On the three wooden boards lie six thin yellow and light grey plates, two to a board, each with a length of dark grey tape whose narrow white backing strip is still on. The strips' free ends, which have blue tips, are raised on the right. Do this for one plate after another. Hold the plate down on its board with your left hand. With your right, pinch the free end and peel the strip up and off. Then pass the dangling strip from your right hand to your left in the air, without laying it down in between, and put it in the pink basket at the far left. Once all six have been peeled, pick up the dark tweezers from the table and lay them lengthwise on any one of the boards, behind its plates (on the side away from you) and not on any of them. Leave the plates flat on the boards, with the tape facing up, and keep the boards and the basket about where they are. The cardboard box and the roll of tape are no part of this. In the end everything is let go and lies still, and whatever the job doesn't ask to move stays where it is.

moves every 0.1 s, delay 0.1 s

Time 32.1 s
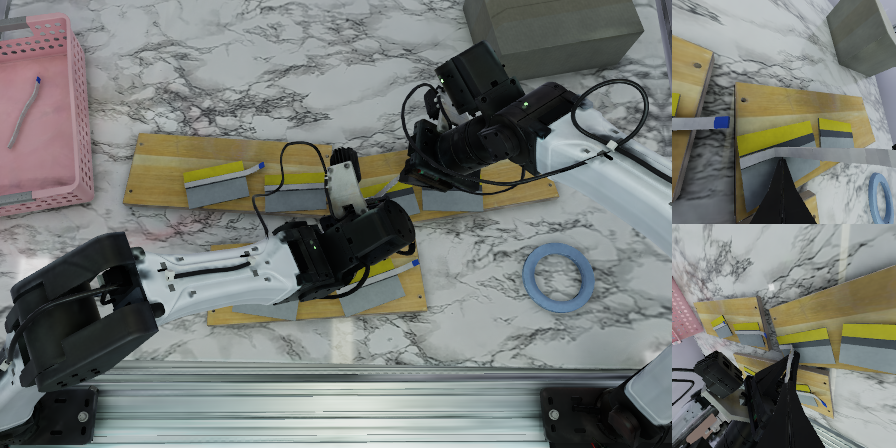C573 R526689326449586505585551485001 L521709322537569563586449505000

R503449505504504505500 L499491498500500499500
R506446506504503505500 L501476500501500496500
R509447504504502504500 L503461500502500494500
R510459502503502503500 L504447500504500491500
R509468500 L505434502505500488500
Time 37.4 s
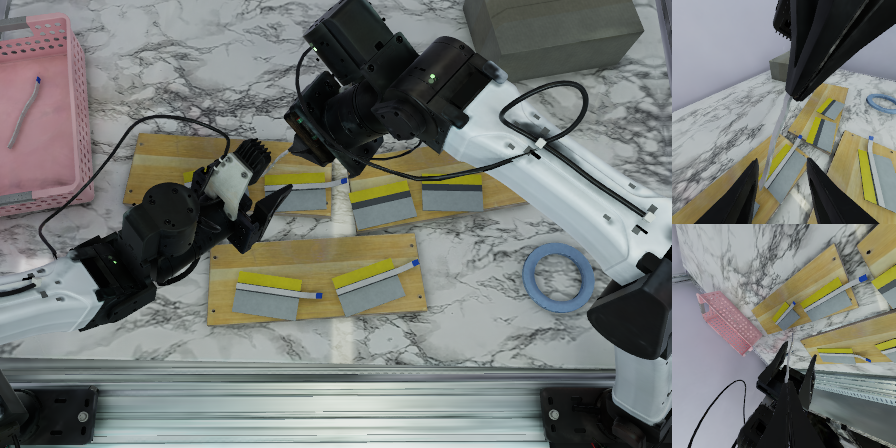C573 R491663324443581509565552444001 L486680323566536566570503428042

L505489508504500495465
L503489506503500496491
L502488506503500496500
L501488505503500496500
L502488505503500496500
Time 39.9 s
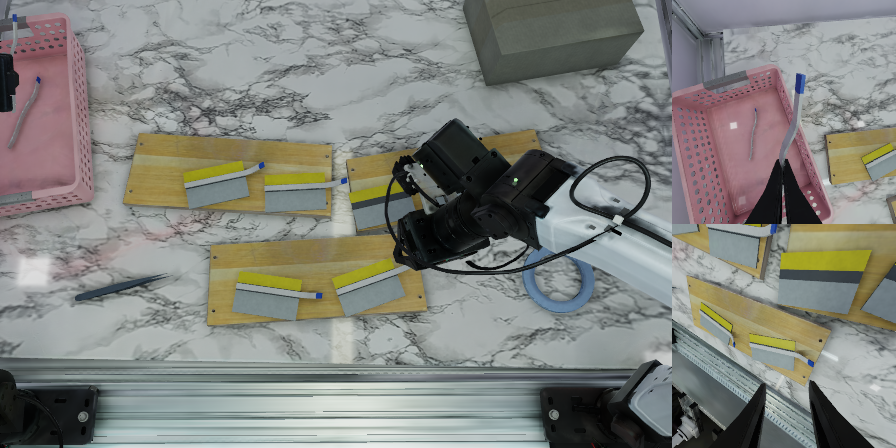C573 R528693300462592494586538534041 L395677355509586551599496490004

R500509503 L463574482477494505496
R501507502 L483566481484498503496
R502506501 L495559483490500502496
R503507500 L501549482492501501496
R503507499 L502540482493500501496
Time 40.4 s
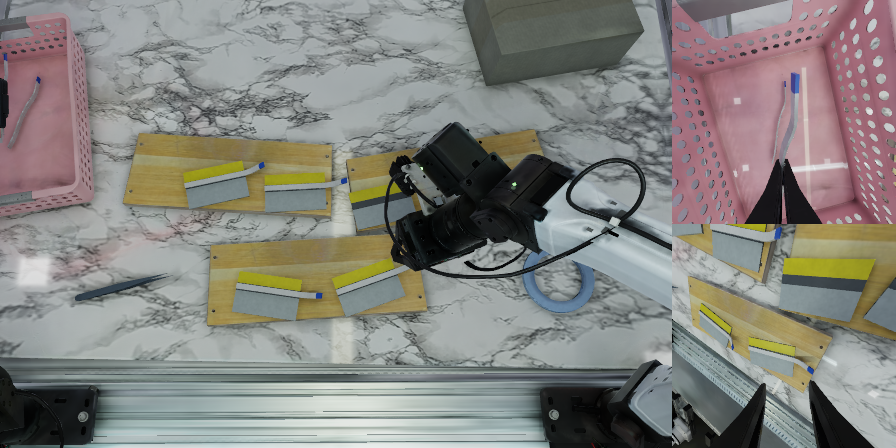C573 R527694300460592496585538536041 L383700354502594535600499497004

R503506499 L502527483494500501496
R501503500 L502519483494500501496
L503516481492500500518
L503516478491500500518
L504507477490500500516
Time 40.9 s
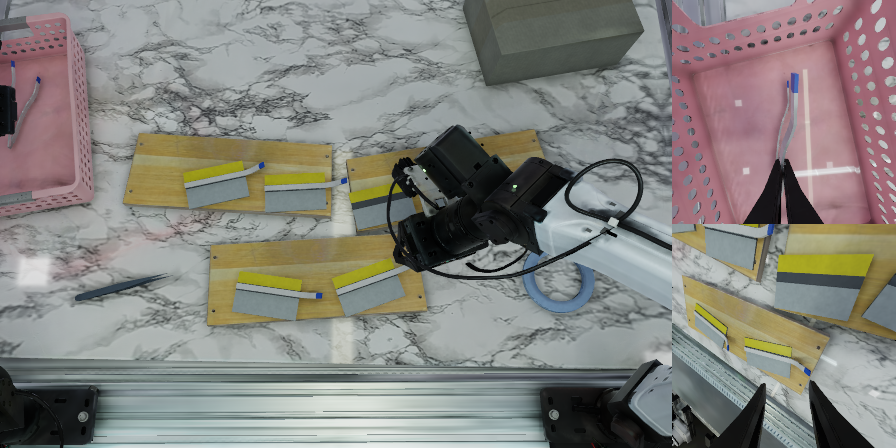C573 R528695300460592496585538536041 L382704356501593537600500497013

L504497477490500500500
L505472477491500499500
L507446480493500499500
L520428479497499498500
L534421473500499496500
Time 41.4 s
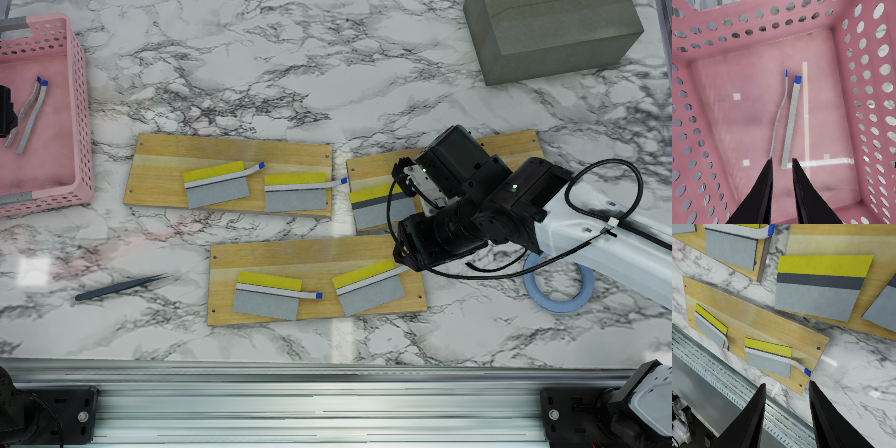C573 R528695301460592496585538536041 L382699353501595532600499497021

L559443457500497493500
L578466447498495489500
L588489442498493487500
L589504437496491486500
L585508441498489486500
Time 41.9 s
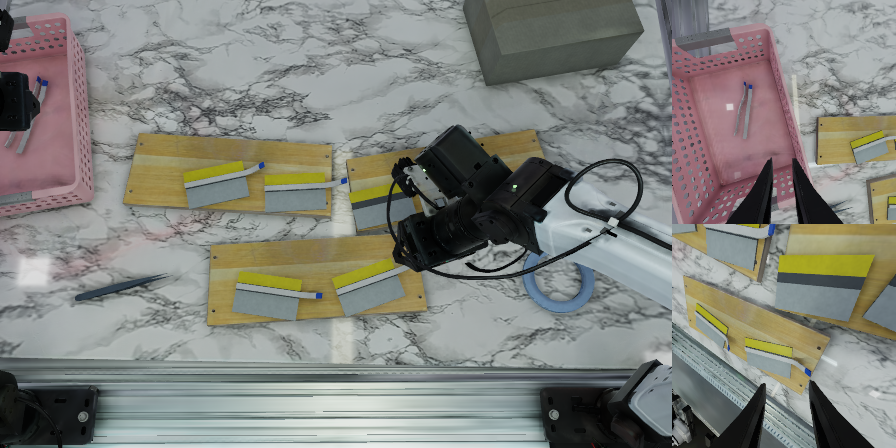C573 R528695300460592496585539536041 L407678343509591540600492495021

L583505449501487486500
L580502454504485487479
L578501457505484487479
L576502458505483487489
L574502460505482487500
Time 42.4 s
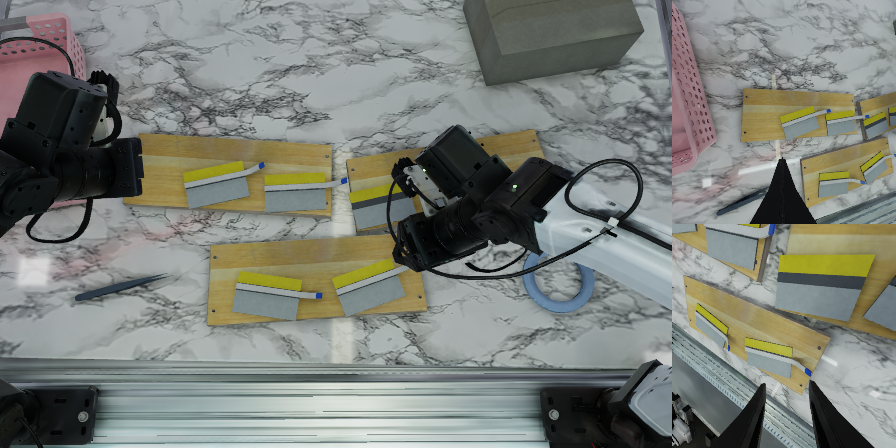C573 R528695300460592496585539536041 L444679323523587543597476497000

L572502462505481488500
L571503464506481488500
R501503499499500499500 L571506466506481489500
R501506499499500498500 L574500470507481488500
R502512498497500496500 L578494473509481486500
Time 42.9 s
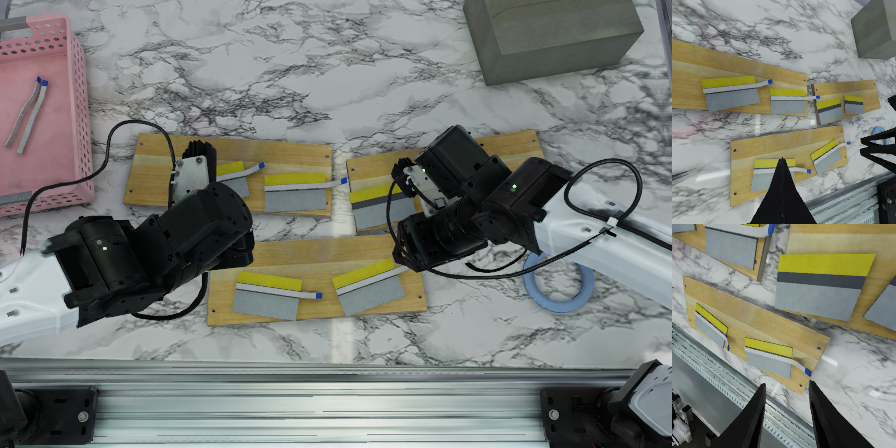C573 R528696300460592496585539536041 L477682305530582549593464503000

R503516497496500495500 L579493473510482485500
R504520496495500494500 L572505474510483486500
R504521496495500494500 L566515475509484488500
R504518496495500495500 L547527483508486491500
R504515497496500496500 L533532490507488493500
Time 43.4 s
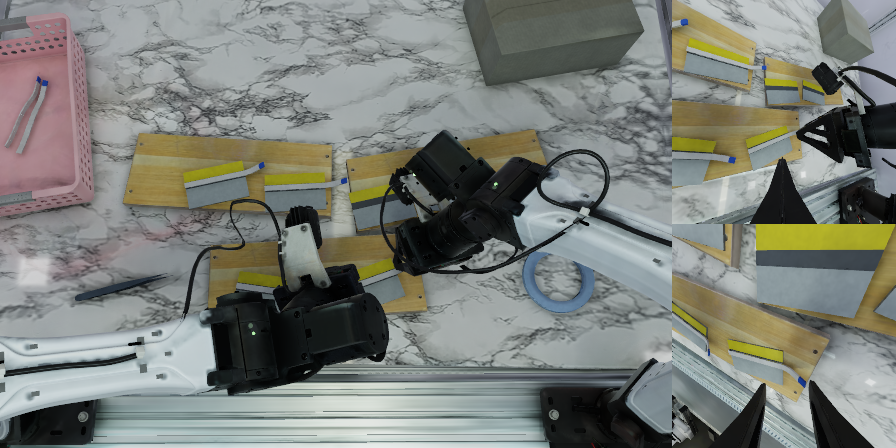C573 R529703299466593490587536533041 L510686290537572559586450508000

R502509498498500497500 L513532499506490495500
R501504499 L503528504505492496500
L499520504504494497500
L493518502504495500500
L490516501503496503500
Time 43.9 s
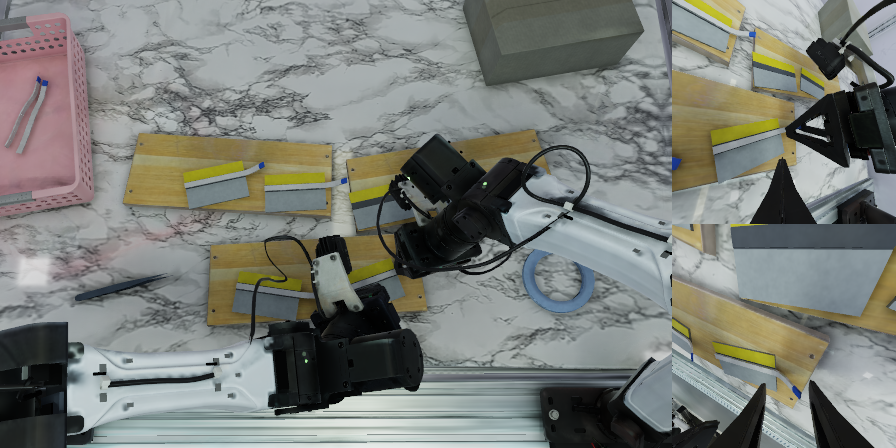C573 R530706299469594487588534532041 L519697289538568563581442513000

L487514501503497504500
L486512500503497505500
L485511500503497505500
L486510500503497506500
L485510500503497506500
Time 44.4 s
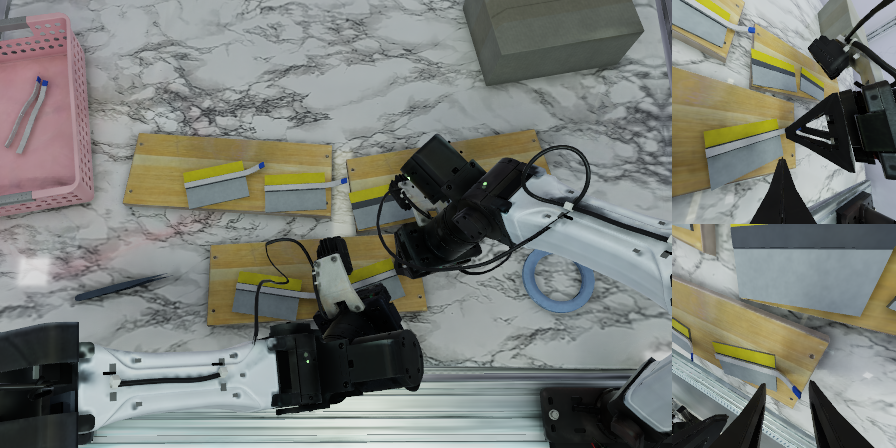C573 R530706299469594487588534532041 L520698289539566564579441513000

L486509500502497506500
L488508500501498505500
L492506499501499504500
L496504499
L498502499
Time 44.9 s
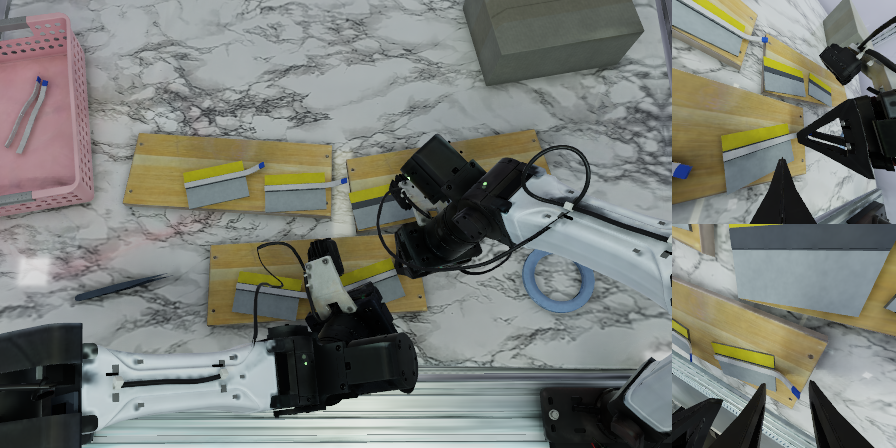C573 R530706299469594488589533532041 L516700290534566567581443514000

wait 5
L502499500
hold
hold
hold
L501502500
L500504500499500501500
L499513499499500503500
L497521499499500505500
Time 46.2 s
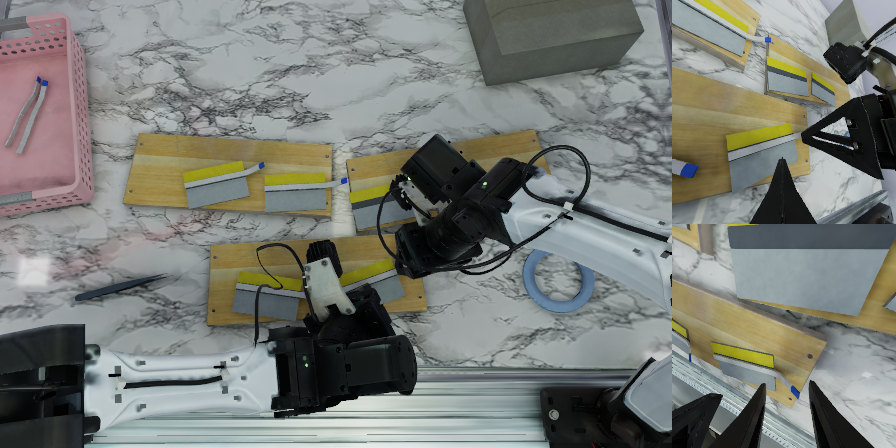C573 R530706299469594487589533532041 L515701290533567567582445514000

L496526499499500506500
L496527499499500506500
L497520499499501505500
L498513499499501503500
R500500500500500500460 L499511498498501502500
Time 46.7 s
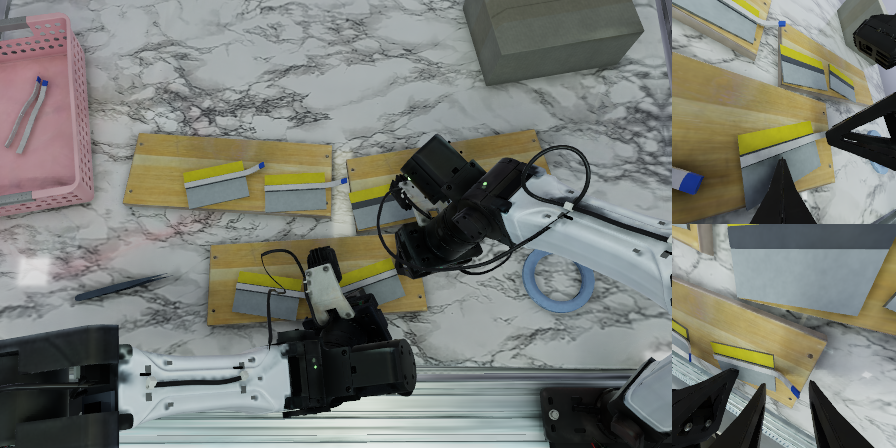C573 R530706299469594487589533532041 L514709290528569567586451514000

R500500500500500500460 L499511498498501502500
R500500500500500500476 L499511498498501502500
L499511498498501502500
L499511497498501502500
L499511497498501502500
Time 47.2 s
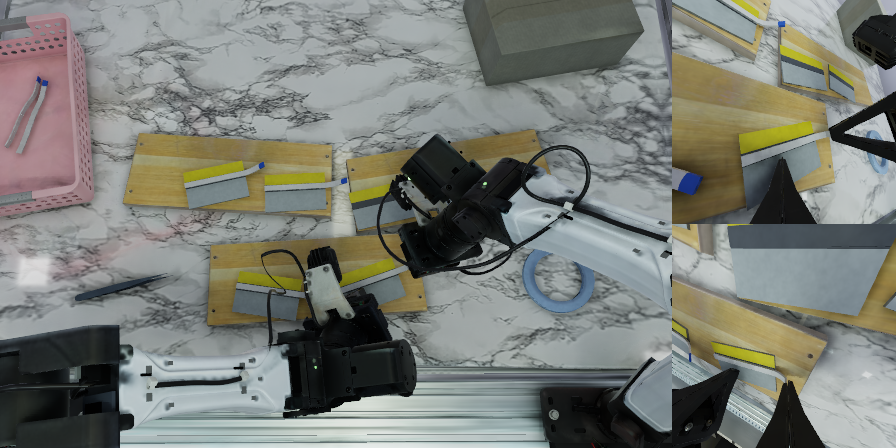C573 R530706299469594487589533532001 L514709290528568567586450514000

L499510497497501502500
L499510497497501502500
R495498498500501501500 L499510496497502502500
R491495496500502502500 L499510496496502502500
R485489494499506504500 L500505497497501501500
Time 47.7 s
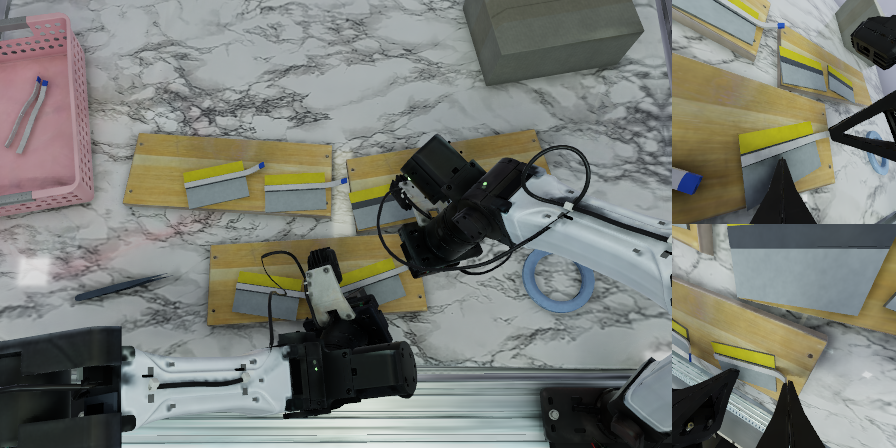C573 R530706299469594487589533532001 L514709290528567568586450514000

R480483492499510506500 L501501497497501500500
R476476491499513510500 L501501497497501500500
R473468490499515514500 L501501497497501500500
R471465490499516517500 L501501497497502501500
R477467492499518516500 L501501497497502501500
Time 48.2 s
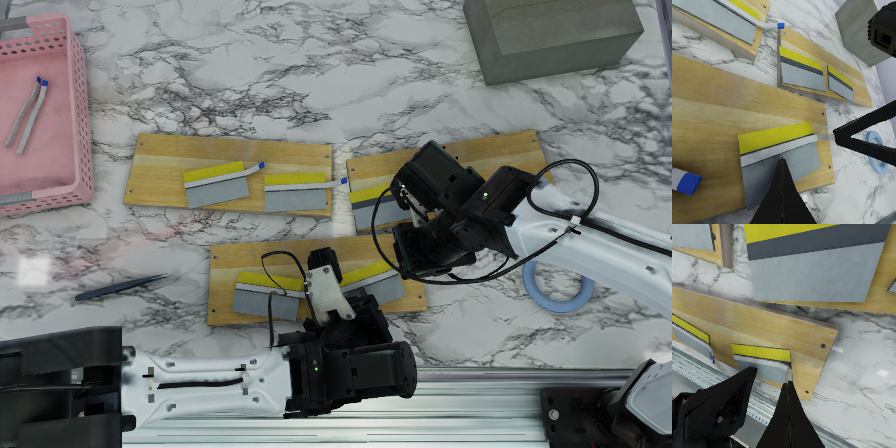C573 R526701297465593492591536520001 L514709290528567568586450514000

R481470494498520515500 L501501497497501501500
R481470494498520515500 L501501497497501500500
R481469495498519514500 L501501497
R482469496499517513500 L501501497
R486466498499514511500 L500501498
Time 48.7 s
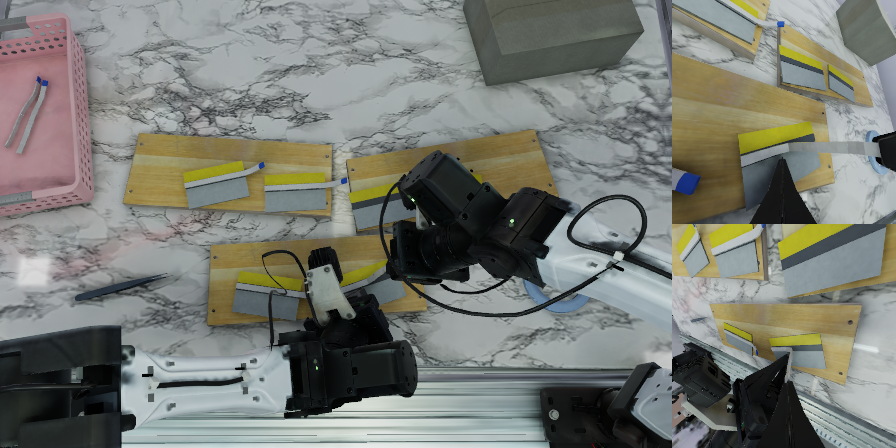C573 R520691294451587500587549500001 L514709290528568568586450514000

R491465501500511509500 L501501498
R498460504501507506500 L501496498
R502455506501504505500 L502491498499501498500
R505453507502502504500 L504476498499501494500
R509457505502501503500 L506462499500501490500
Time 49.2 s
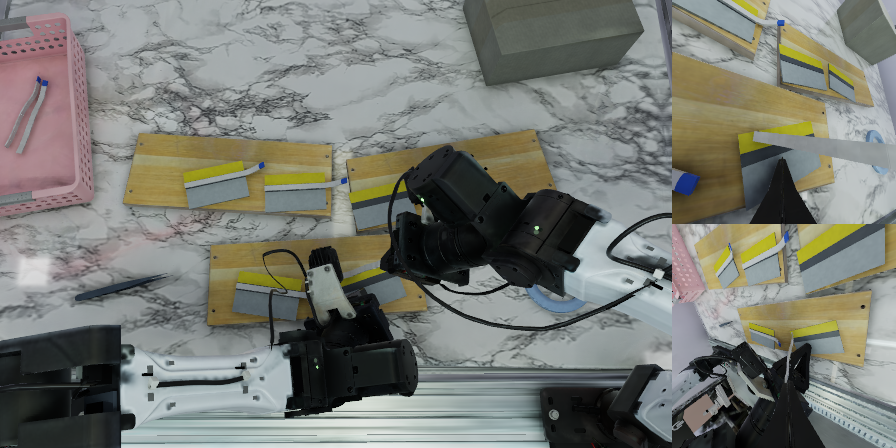C573 R518679294445584503583555492001 L514709290528569567586451514000

R510469503 L505450497501501488500
R508477501 L503438498504499486500
R499484505499501501500 L490431502511501489500
R492486510498503502500 L477430503516504492500
R479485523496508504500 L461435515524511500500
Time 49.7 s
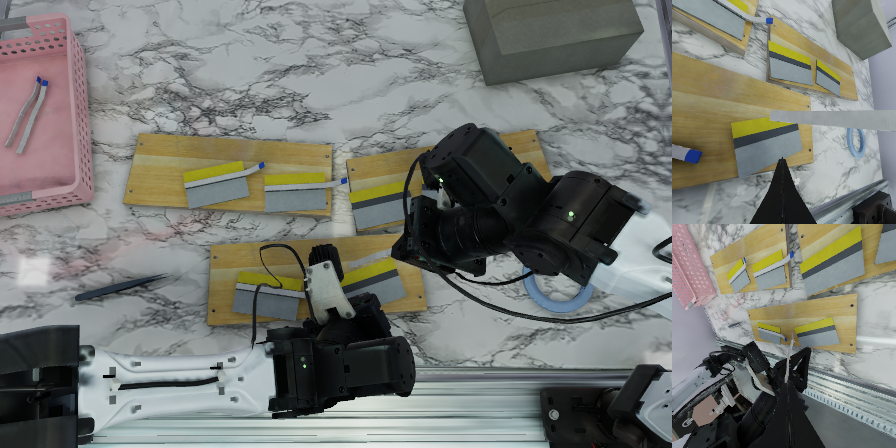C573 R521670295446584505583554489001 L514701286535571561584447513000

R469489531493512504500 L456437526532517504500
R461490539491516504500 L456438545540522507540
R457489542489519504500 L458439559545525508540
R456486543489520505500 L461439569547527508540
R458486543488521505500 L466439567548530509511
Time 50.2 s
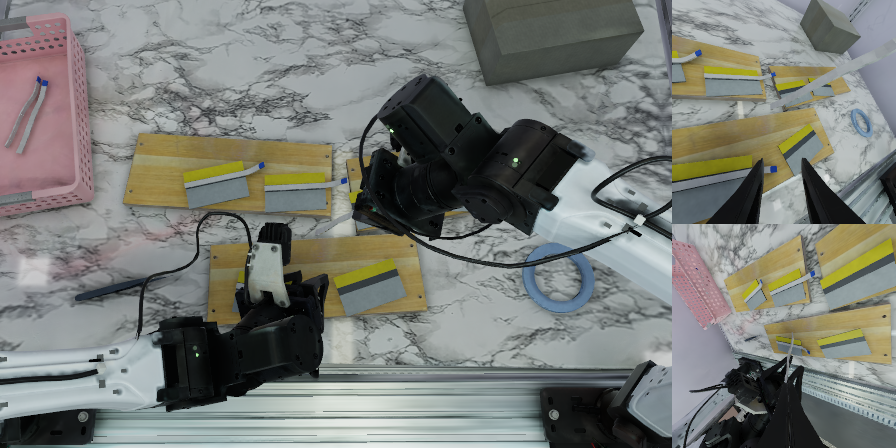C573 R507667307445583506579554473001 L494692294544561566589461477041

R462488541488521504500 L471438560547532509507
R465489538488520503500 L475438554547532508500
R474492530490517502500 L483442541541527505500
R482494522492513501500 L489447530536522502500
R494498512494509500500 L498453516528514499500
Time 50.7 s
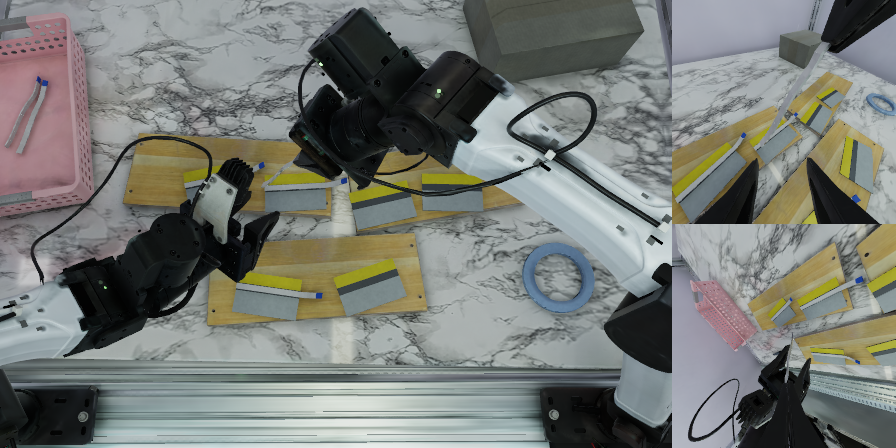C573 R491664322443582508569553451001 L480685315560546565577490437049

R499498507496506500500 L501458509522508496500
R502498505498504500500 L500462507517502494500
R501497505499503501500 L497464508514498493500
R500497506 L494466510513495493500
R500497507 L493467511512494493500
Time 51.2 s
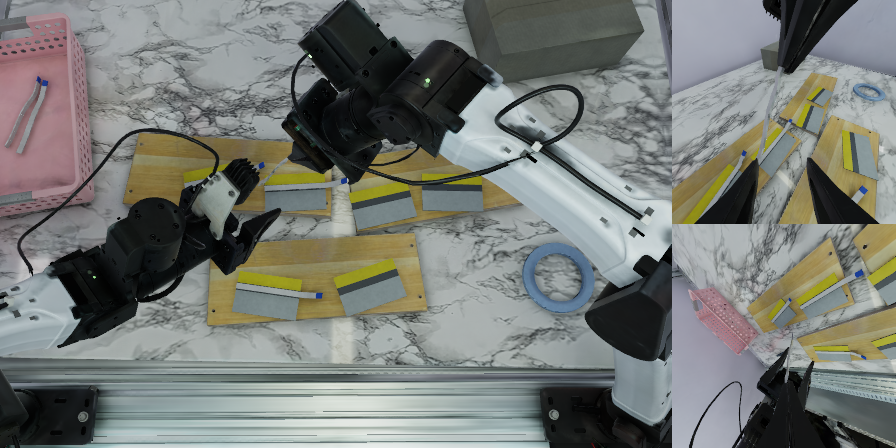C573 R491664322444583507567550445001 L481682315569541560566500425049

R500498507 L494468511511494493500
R499498505 L495475511509494494500
R498498502 L497486509505495496500
R497498501 L498495505502497498500
R497499501 L499500503
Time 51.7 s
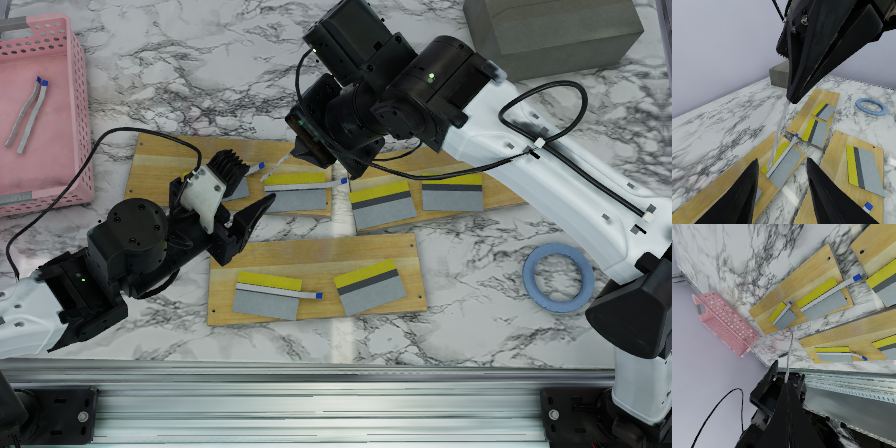C573 R491663324444582508566550443001 L480674318568531566569503428049

R497499501 L500502501
R498499500 L500504500
L501504499
L501504499
L501504499
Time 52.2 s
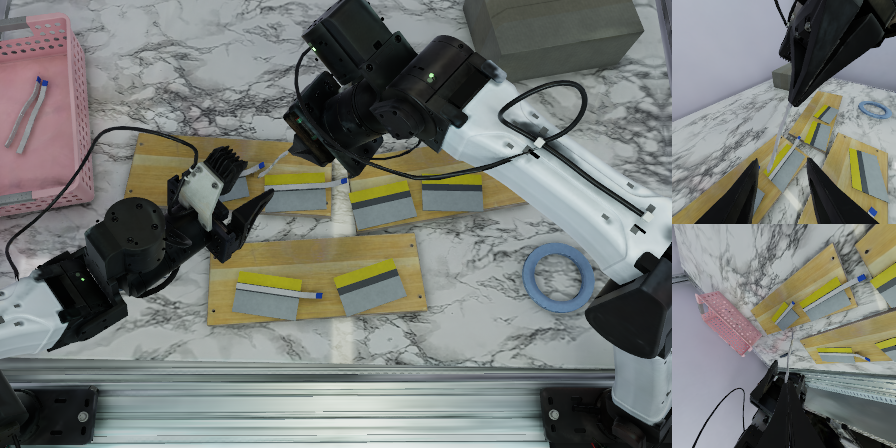C573 R491663324443582508565551444001 L480673319568529568570503429049

L501504499
L501504499
L501504499
L501504499
L501503499
L501502499
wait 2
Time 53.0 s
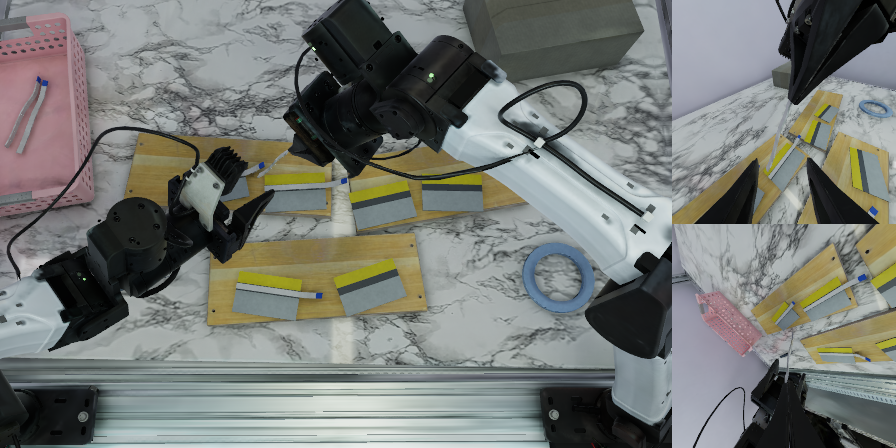C573 R491663324443582508565551444001 L480674319568530567570503429049

L502502501
L504502503
L509504509
L515503515
L520498520
L525489524504500495500
L523480521506500494460
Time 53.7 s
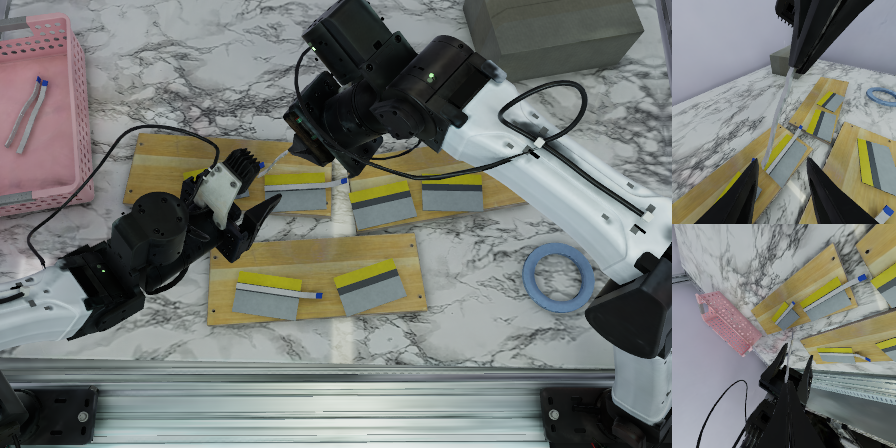C573 R491663324443582508565551444001 L482683321565538565570503428049

L519477517506500493460
L513477512506500494465
L510476509506500494491
L508477508505500494500
L508477508505500494500
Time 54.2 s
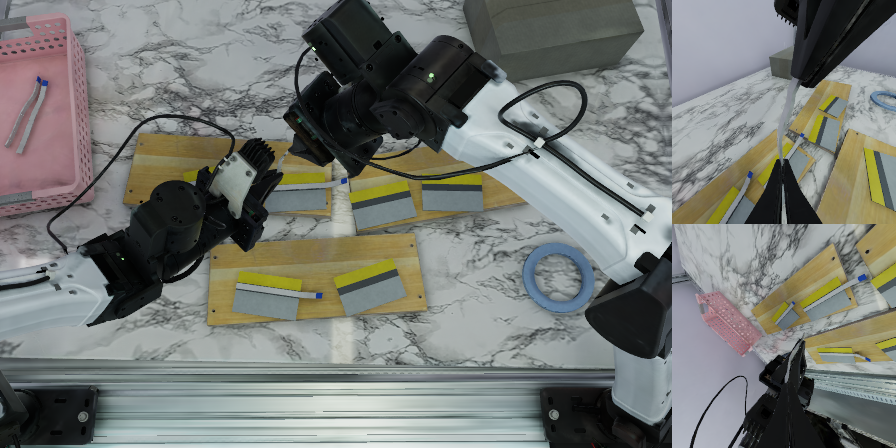C573 R491663324443582508565551444001 L486683324566537566570503428005

L508477508505500495500
L508478507505500495496
R501500500500500500518 L508479506505500495496
R502499500500500500518 L505485504504500496496
R507493500500500500515 L501491502
